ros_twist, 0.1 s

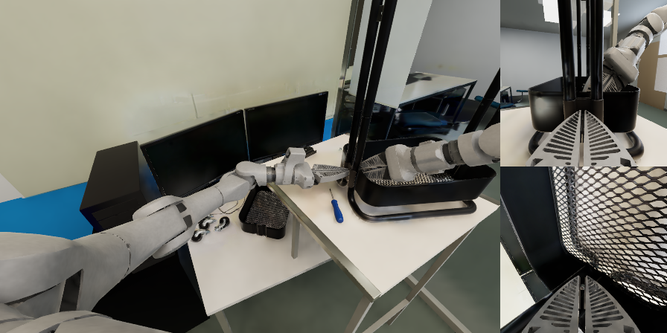R 646 -174 105, 49 60 -63, -71 -15 -69, 8. L 641 -130 105, 22 -97 -7, -98 -22 0, 3. Base. Head 13 36. Camera 46 35 548, 79 22 -58, 20 -98 -9

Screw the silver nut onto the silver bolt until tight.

right_twist: {linear: {x: 0.000, y: 0.000, z: 0.000}, angular: {x: -0.04, y: 0.13, z: 0.03}}
right_gripper: {position: 0.002}
left_twist: {linear: {x: 0.000, y: -0.004, z: 0.000}, angular: {x: 0.00, y: 0.00, z: 0.00}}
left_gripper: {position: 0.003}
cmd_vel: {linear: {x: 0.000, y: 0.000}, angular: {z: 0.00}}
head: {pan: 0.00, tilt: 0.00}
